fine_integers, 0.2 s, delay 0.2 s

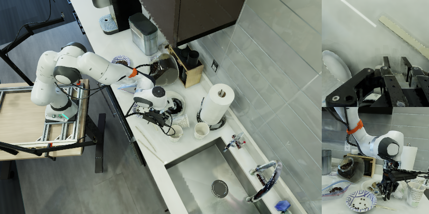R 642 -142 31, 0 -1 -100, -86 50 0, 24. Camera 625 -707 1307, 2 46 -89, 100 -6 0
64216,-14203,3077,15596,-27186,143,2385

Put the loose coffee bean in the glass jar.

64910,-14171,1296,15707,-27232,-4,2344
